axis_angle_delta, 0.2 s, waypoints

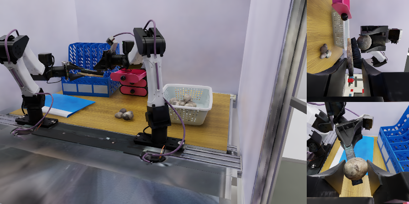R 277 117 236, -10 100 0, 99 10 -4, 47. L 248 195 203, 60 -80 -2, 2 -1 100, 32. Camera -763 -522 493, 89 28 -36, 31 -95 0

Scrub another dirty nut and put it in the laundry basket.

right position: -2.1 3.1 -1.3; rotation: -0.36 0.41 0.84 6.0; gripper: 0.2
left position: -0.1 -0.4 0.1; rotation: 0.09 -0.10 -0.99 1.6; gripper: 0.0
